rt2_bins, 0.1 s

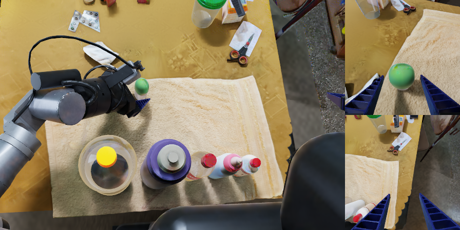R 321 -303 284, 52 12 -84, 23 -97 0, 59. L 403 134 65, 39 -71 -59, -88 -48 0, 73. Camera 104 190 860, 27 -17 -95, -4 -99 16

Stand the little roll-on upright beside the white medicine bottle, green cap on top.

0 129 137 125 128 128 136 77 126 133 132 128 128 128 76
